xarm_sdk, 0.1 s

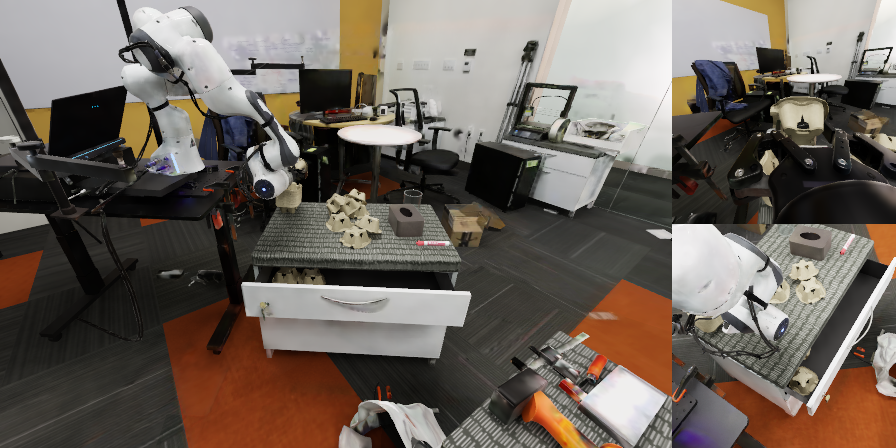R 431 118 209, -1 99 -11, 100 0 -9, 72. Camera 817 -1062 598, -15 87 -47, 99 17 0
arm.set_servo_cartesian([430.5, 118.3, 208.6, -139.1, -81.8, 49.7])
arm.set_gripper_position(692)

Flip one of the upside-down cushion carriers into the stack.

arm.set_servo_cartesian([403.1, 135.7, 210.8, -111.2, -85.2, 22.3])
arm.set_gripper_position(687)
